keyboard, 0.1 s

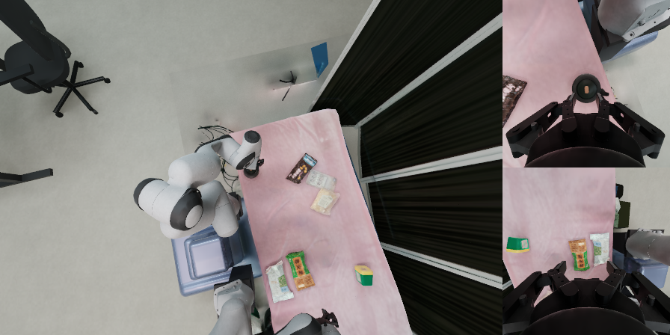R 261 959 -452, -2 100 0, -99 -2 -17, 85. L 3 1152 225, -1 98 -19, -99 2 15, 43. Camera 1273, 0 98 18, 100 0 0

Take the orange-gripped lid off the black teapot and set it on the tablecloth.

L> f3 q1
